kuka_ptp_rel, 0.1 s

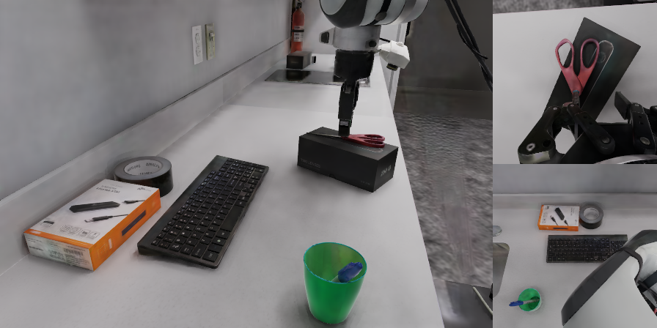R joints -26 14 -25 -113 7 127 -50, 393 -460 115, 0 -2 -100, 6 100 -2, 55. Camera 400 334 380, 24 -87 -42, -96 -27 0

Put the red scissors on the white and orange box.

PTP_REL {A1 -0.52, A2 0.62, A3 0.02, A4 0.69, A5 0.33, A6 -0.06, A7 -0.47}
GRIP(54.2)
